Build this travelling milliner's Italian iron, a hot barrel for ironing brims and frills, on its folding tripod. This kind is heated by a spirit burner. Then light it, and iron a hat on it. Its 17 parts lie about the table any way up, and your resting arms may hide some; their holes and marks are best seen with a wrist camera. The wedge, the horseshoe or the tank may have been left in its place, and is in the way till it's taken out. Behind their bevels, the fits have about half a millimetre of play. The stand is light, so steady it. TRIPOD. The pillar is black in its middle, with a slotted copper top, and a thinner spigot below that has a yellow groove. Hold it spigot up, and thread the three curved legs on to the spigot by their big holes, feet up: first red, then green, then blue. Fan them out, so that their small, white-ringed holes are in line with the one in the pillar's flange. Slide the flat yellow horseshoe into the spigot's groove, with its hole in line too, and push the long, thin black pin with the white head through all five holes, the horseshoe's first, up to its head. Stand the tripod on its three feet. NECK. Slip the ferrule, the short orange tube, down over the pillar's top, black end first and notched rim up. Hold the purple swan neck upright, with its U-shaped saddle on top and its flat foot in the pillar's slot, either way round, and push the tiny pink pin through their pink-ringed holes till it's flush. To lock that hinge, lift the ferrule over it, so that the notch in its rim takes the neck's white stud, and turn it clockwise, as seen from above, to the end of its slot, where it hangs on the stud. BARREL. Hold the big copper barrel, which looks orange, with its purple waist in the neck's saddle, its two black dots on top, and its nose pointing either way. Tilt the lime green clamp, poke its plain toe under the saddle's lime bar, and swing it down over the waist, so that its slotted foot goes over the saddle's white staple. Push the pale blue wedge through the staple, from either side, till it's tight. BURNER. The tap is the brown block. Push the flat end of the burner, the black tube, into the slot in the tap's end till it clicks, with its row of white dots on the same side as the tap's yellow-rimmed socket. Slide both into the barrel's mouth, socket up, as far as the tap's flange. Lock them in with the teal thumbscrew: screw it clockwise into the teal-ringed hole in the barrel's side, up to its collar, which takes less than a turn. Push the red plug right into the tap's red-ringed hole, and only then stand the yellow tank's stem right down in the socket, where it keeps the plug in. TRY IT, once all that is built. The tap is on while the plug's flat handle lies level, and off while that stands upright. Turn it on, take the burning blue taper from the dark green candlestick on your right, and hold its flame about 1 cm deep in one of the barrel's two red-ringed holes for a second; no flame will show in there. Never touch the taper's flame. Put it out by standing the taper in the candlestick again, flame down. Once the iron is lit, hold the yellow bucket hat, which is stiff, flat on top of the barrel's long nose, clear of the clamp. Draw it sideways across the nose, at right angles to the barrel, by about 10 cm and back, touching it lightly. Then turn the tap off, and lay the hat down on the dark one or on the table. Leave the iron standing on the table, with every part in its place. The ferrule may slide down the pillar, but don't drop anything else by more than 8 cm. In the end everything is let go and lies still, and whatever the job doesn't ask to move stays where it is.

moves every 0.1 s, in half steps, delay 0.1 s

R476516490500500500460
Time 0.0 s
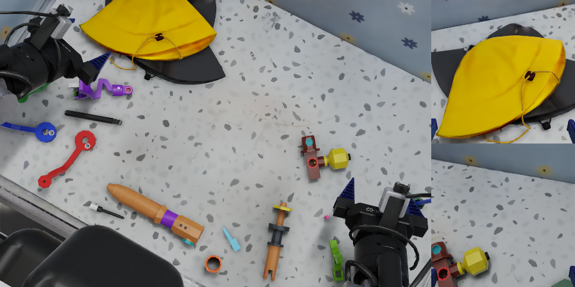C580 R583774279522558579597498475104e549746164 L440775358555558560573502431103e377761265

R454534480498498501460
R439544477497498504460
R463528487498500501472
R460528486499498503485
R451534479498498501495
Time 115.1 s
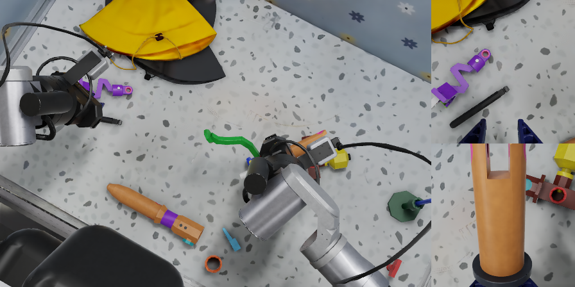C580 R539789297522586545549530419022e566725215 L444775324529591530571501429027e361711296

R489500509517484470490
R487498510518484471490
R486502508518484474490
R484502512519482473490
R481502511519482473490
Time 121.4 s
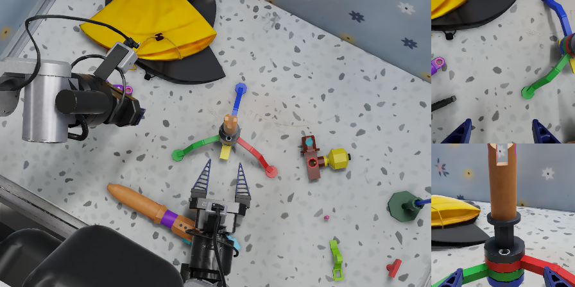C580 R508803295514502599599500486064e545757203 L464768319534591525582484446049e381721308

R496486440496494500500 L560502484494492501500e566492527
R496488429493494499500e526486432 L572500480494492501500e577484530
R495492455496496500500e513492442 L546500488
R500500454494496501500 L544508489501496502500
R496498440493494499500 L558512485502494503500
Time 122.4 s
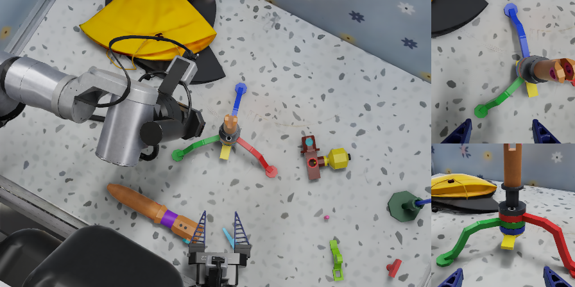C580 R505802267503512599600499497064e552751180 L491771313529591530588487455049e412718314

R497508454494496501500 L540520489507498505500e555476496
R500514454493496499500e498486455 L537524488512498505500e554472495
R495518443495494498500e495484446 L549530493520496507500
R499526429493494499500 L558540481520498507500
R500516456496496500500 L535526492512498505500
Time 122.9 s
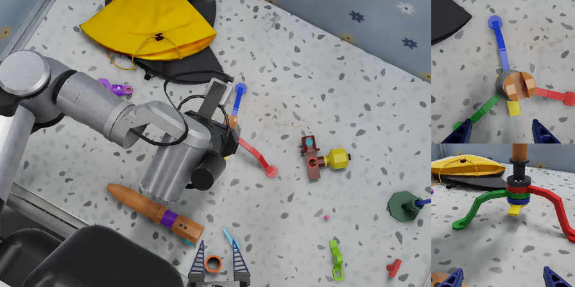C580 R504806250497518598600500503064e552746169 L507778309523587544590498457049e432716311

R499522457495496498500 L510512497e519478496
R497528446493496499500e488490463 Le505468504
R497534437491494500500e486488455
R501524458495496498500
R503522469
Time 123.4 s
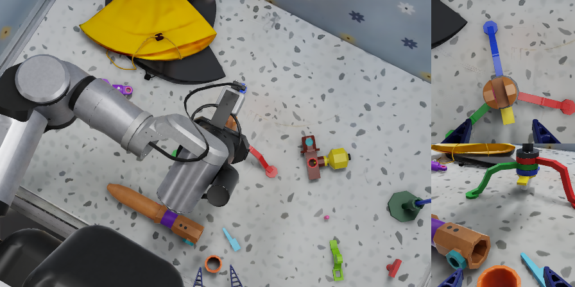C580 R502812239493523597600500507064e551744163 L508779309522586545590499457049e437713309

R501520469497498499500 Le502476503
R498520469 Le504472503
R500516475497498499500e491494480 L500498504
R498514480e490494478
R504510486497498499500
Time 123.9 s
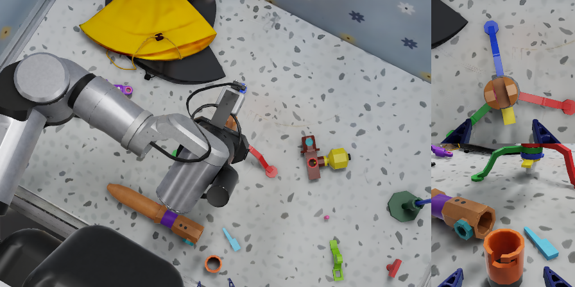C580 R502817231491525596600500509064e548744160 L508780309522586545590500457049e438710310

R503508489
R501508490 Le503474501
R501508490 Le503474501
R499506489497498499500 L499498503
R500506491
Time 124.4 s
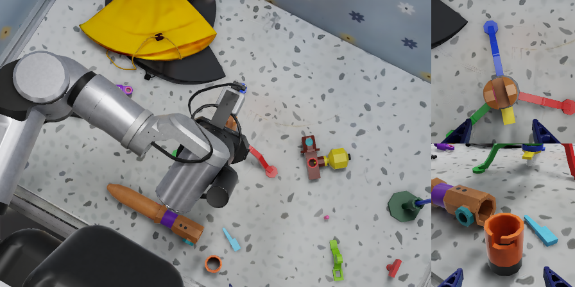C580 R502819228490526596599501511064e547744158 L508779309522586545590500457049e438708310

R502502495e494496490
Re494498490
R504502500
hold
hold
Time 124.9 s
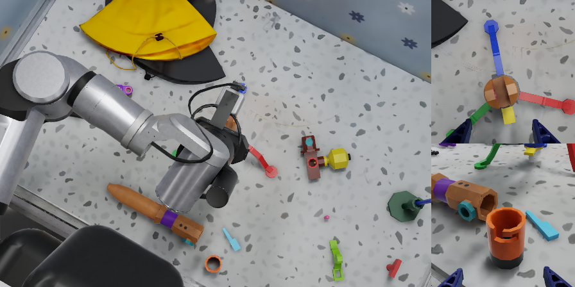C580 R502819227489527596599500511064e547743157 L508780309522587545590499457049e438708310

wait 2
L505520513
L511538524
L508544526
L505526513
L503522510
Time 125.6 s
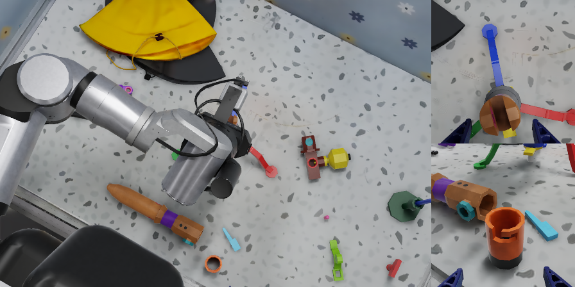C580 R502819227489527596599500511064e547743157 L510786313522587545590499457049e438710309

L508524509
L503526510
L502520508
L503516505
L503514505
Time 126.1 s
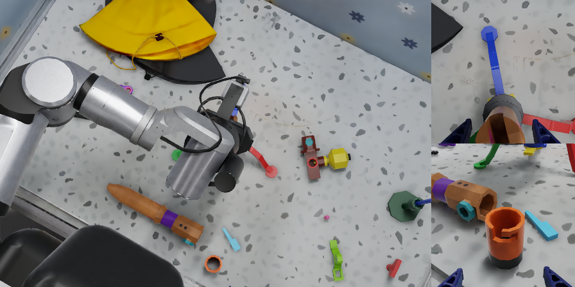C580 R502819227489527596599500511064e547743157 L511790315522587545590499457049e438713309

L503514505
L503514505
L502514503
L501510502
L500504500498500501460
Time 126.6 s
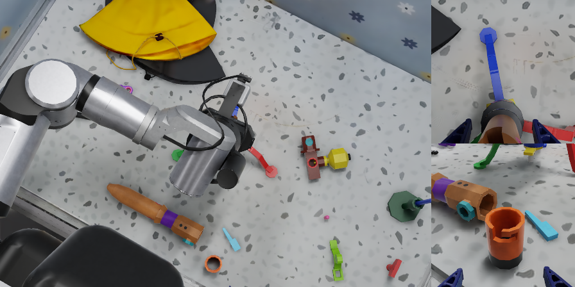C580 R502819227489527596599500511064e547743157 L512793316522587545590499457049e439714309

L502502499498500501460
L502502499499500498465
L502500499499500498474
L502500499500500500474
L502500499500500500474
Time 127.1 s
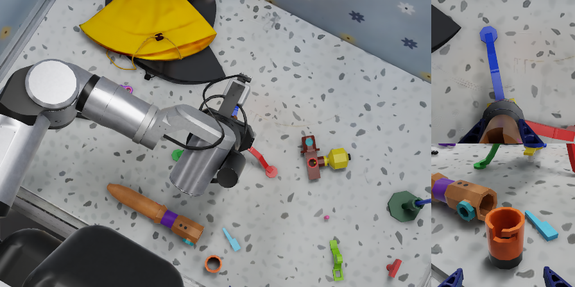C580 R502819227489527596599500511064e547743157 L512793316522587545590499457028e439714309

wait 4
L500494500
L500488500
L502488499500516500490
L504492503500532500490
L502496503502536499490
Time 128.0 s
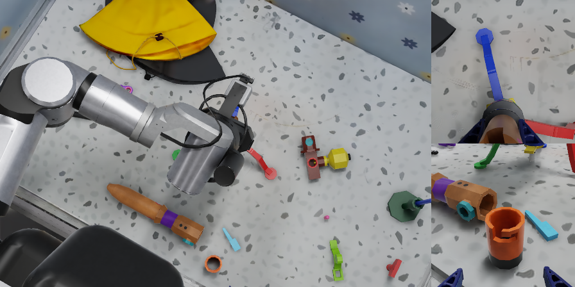C580 R502819227489527596599500511064e547743157 L513792316526587542586499449028e437713310

L497498504502536499490
L498498501500536500490
L499498503501534502490
L500498500501536502490
L498498501500536500490e465504508
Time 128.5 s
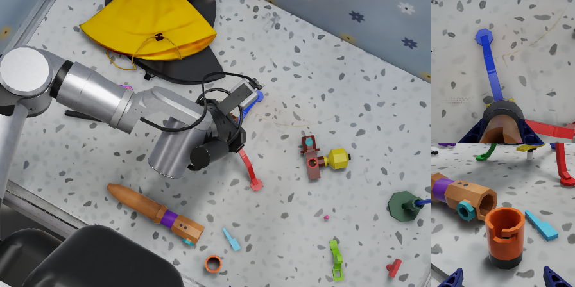C580 R502819227489527596599500511064e547743157 L513792315540587529560499420028e427711313

L497498504500534500490e465506508
L501498502499534498490
L503496501501534497490
L500496504502534499490
L497498504501536502490
